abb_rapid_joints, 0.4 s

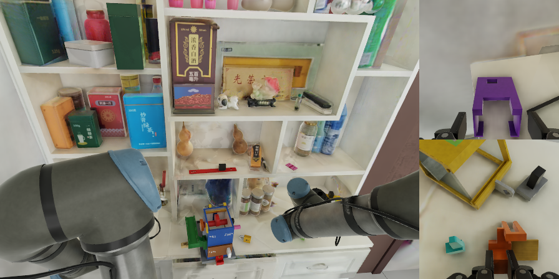R joints -72 -107 -126 -37 59 91, 523 -418 32, 16 -51 -84, -96 -29 0, 17. L joints -68 -111 -134 -2 123 -52, 458 506 44, 11 65 -76, 99 -17 0, 67. Camera -95 108 817, 86 -9 -50, -8 -100 3
T_ROB_R: MoveAbsJ [-71.6,-107.1,-126.1,-36.5,58.9,91.1], vmax, fine, tool0;
T_ROB_R: g_MoveTo 17.0;
T_ROB_L: MoveAbsJ [-68.0,-111.2,-133.8,-2.3,123.5,-51.9], vmax, fine, tool0;
T_ROB_L: g_MoveTo 67.5;

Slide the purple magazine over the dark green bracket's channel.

T_ROB_R: g_MoveTo 0.0;
T_ROB_L: MoveAbsJ [-67.5,-112.2,-133.6,-1.2,123.3,-51.4], vmax, fine, tool0;
T_ROB_L: g_MoveTo 68.1;
